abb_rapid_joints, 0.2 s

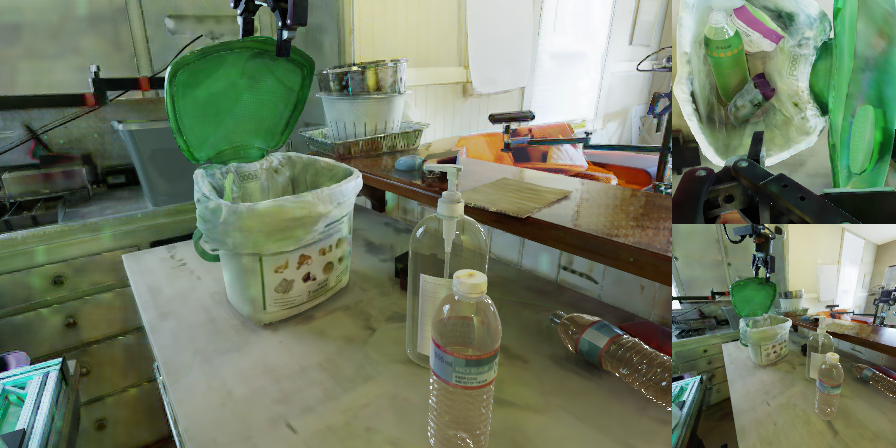R joints 0 -10 10 -98 17 86 -12, 465 161 407, -10 25 -96, -35 90 27, 88. Camera 286 -507 368, 37 87 -34, 91 -41 -4
MoveAbsJ [-0.1,-9.5,9.5,-97.8,16.8,85.5,-11.8], vmax, fine, tool0;
g_MoveTo 88.3;

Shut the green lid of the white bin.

MoveAbsJ [-2.1,-7.7,5.6,-99.4,23.0,84.9,-17.9], vmax, fine, tool0;
g_MoveTo 88.8;
